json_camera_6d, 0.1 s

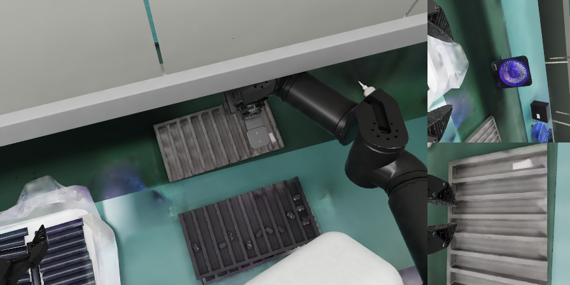R 60 -98 1166, -7 7 100, -95 29 -8, 25. L -412 169 885, 7 -61 79, 100 9 -3, 92. Camera 1128, 0 -30 -95
{"right": {"position": [0.060, -0.098, 1.166], "rotation": [0.299, 0.953, -0.043, -0.952, 0.295, -0.082], "gripper": 0.025}, "left": {"position": [-0.412, 0.169, 0.885], "rotation": [0.050, -0.790, -0.611, 0.996, 0.085, -0.029], "gripper": 0.092}}

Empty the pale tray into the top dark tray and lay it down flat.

{"right": {"position": [0.066, -0.103, 1.125], "rotation": [0.296, 0.954, -0.041, -0.952, 0.292, -0.091], "gripper": 0.068}, "left": {"position": [-0.412, 0.169, 0.885], "rotation": [0.050, -0.790, -0.611, 0.996, 0.085, -0.029], "gripper": 0.092}}
